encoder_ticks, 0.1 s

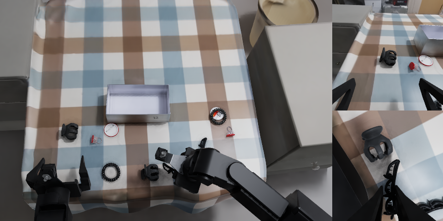R joints -36 29 52 -95 -48 19 78, 404 -88 42, 11 30 -95, 91 -41 -2, 19. L joints -3 -4 0 104 5 1 -31, 450 219 66, 94 -1 -35, 0 -100 3, 99. Camera 224 24 916, 39 -10 -92, -8 -99 7
1642,2382,2640,972,1499,2260,2937,19,2011,2006,2050,3231,2106,2060,1693,99

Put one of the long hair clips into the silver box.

1629,2389,2639,943,1492,2246,2936,0,2011,2006,2050,3231,2106,2060,1693,99
